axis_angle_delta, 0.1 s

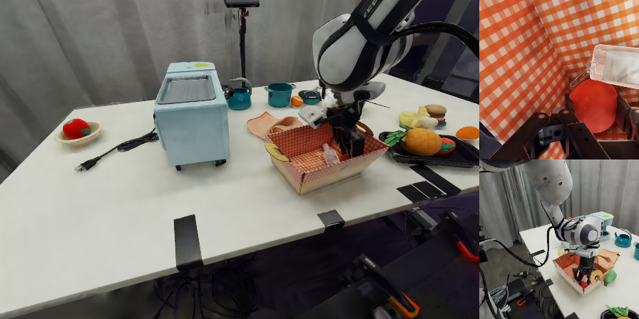R 424 -62 35, -35 -18 -92, 88 -41 -26, 43. Camera 147 383 393, 72 -28 -63, -39 -92 -4

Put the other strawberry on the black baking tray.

position: 0.4 0.3 1.4; rotation: -0.15 0.98 -0.09 0.2; gripper: 0.3
